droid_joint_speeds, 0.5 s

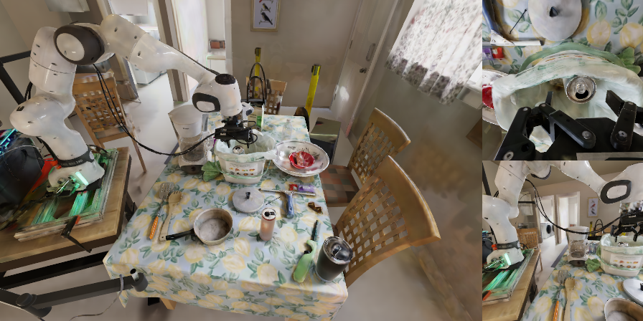R joints -10 34 -6 -95 22 135 -92, 701 -150 240, 19 17 -97, -88 46 -9, 87. Camera 465 -901 778, 25 75 -62, 95 -31 0

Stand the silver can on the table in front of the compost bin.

[-0.01, 0.09, 0.02, 0.04, 0.01, 0.04, 0.00, 0.00]
